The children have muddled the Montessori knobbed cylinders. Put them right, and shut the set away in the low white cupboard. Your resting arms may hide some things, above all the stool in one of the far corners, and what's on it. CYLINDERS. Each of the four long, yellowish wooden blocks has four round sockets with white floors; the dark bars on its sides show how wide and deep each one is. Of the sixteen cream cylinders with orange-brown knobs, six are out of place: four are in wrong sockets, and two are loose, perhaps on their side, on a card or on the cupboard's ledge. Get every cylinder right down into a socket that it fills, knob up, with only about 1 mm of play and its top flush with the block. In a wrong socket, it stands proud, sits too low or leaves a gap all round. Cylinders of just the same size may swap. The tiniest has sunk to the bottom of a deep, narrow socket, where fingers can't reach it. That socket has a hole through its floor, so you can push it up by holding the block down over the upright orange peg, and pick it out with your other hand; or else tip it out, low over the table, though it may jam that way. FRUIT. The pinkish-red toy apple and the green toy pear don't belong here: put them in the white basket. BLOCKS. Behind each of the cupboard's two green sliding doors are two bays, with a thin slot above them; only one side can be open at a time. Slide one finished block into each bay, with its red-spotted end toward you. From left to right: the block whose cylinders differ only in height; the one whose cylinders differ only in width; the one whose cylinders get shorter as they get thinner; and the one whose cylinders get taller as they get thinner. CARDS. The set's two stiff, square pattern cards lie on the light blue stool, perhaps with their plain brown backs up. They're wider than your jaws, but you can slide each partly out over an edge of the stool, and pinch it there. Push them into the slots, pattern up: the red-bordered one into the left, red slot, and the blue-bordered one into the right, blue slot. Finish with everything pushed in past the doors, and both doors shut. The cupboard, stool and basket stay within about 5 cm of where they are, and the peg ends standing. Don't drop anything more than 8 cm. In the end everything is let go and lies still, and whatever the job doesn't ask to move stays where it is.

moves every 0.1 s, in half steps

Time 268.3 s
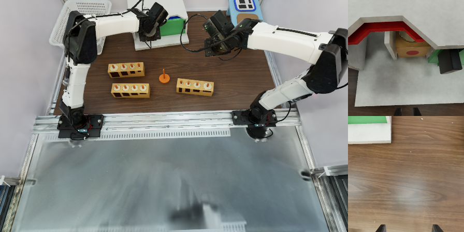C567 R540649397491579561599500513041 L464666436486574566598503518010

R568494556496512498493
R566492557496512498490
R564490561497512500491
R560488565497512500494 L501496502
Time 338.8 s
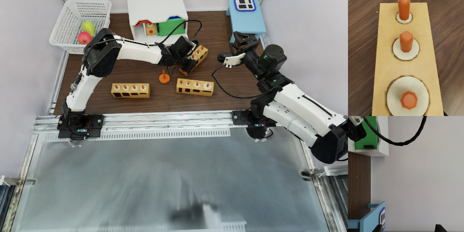C567 R556629392455501590501400501050 L518682403548572550576495435052

L482504515506488508490
L482502515505490506490
L483502511502492506490
L486502509502496506490
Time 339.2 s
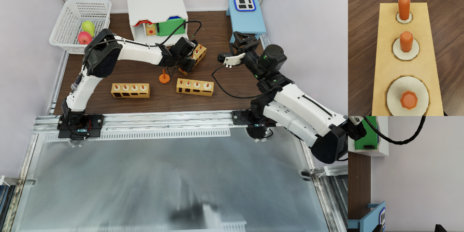C567 R556629392455501590501400501050 L517682405545571554578497438052

L491502505
L494502502
L496502501
L496502501
L496500501
L496502501
L496502501
L496502501
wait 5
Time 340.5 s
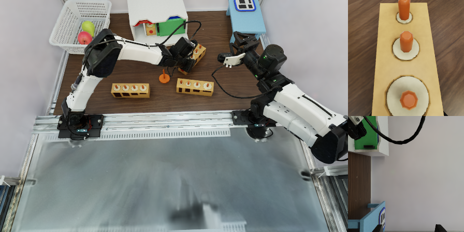C567 R556629392455501590501400501050 L516682405544571555579498439052

L497502500500502503521
L497500500500502503521
L497500500498502501520
L510494497499502493500
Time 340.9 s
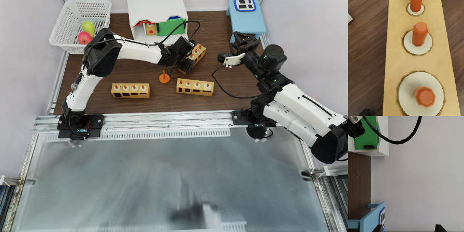C567 R556629392455501590501400501050 L513684406540573555579502439071

L519490492499502490500
L519490492499502490500
L519490492499502490500
L518492493499502493500
L516492492499502493500
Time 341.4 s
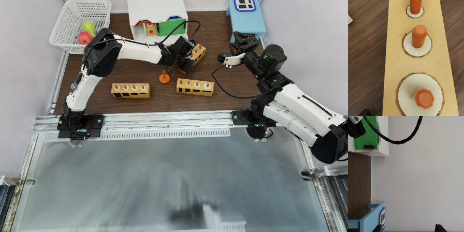C567 R556629392455501590501400501050 L514683407541573555579502439071

L513460494499502493500
L512426495498500494500
L502396490497504497500
L494368490499508498500
